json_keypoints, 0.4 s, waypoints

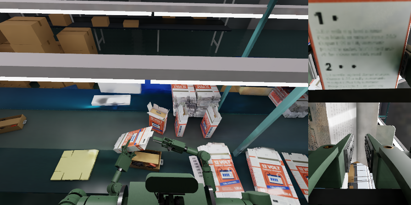R 444 41 357, 30 95 6, 0 -7 100, 17. L 474 222 231, 96 -28 -5, 22 63 74, 68. Camera -75 57 1292, 69 0 -72, 1 -100 1
{"right": {"points": [407.7, -73.0, 349.7, 443.6, 42.4, 338.6, 443.6, 40.0, 375.7]}, "left": {"points": [358.6, 255.8, 237.4, 483.5, 249.5, 264.0, 463.8, 194.3, 198.7]}}

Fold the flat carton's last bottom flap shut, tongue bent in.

{"right": {"points": [398.9, -105.5, 383.1, 435.2, 9.9, 370.6, 435.2, 7.3, 410.3]}, "left": {"points": [358.7, 255.7, 237.1, 482.2, 245.7, 259.7, 465.0, 197.6, 202.4]}}
